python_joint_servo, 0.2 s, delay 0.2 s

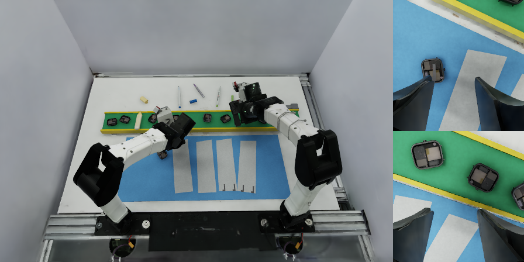R joints 18 101 76 -32 0 0, 404 -171 111, 53 17 -83, 31 -95 1, 54. L joints -40 96 64 -39 -35 -57, 313 142 88, 58 28 -76, 41 -91 -2, 54. Camera -162 26 962, 52 0 -86, -1 -100 -1
right.servo_j([0.314, 1.769, 1.326, -0.551, 0.006, 0.005])
right.gripper.move(0.054)
left.servo_j([-0.702, 1.670, 1.113, -0.679, -0.616, -1.002])
left.gripper.move(0.054)

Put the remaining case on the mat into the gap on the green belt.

right.gripper.move(0.055)
left.servo_j([-0.692, 1.604, 0.962, -0.642, -0.718, -1.121])
